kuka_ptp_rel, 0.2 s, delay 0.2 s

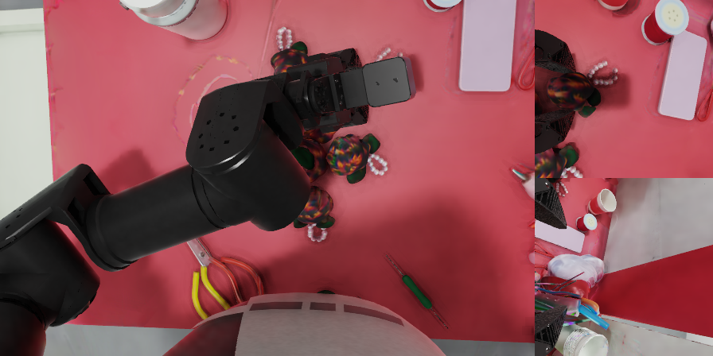R joints 58 -8 -49 -159 -30 44 32, 264 -351 255, 79 18 -59, 23 -97 0, 92. L joints -19 18 -63 -112 -22 75 -46, 286 -56 15, 8 -39 -92, -98 -19 0, 44. Camera 282 -24 870, -15 12 -98, -1 -99 -12

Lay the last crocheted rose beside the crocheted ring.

L: PTP_REL {A1 -0.63, A2 0.17, A3 -0.42, A4 -1.30, A5 -0.20, A6 1.55, A7 -0.74}
L: GRIP(56.7)
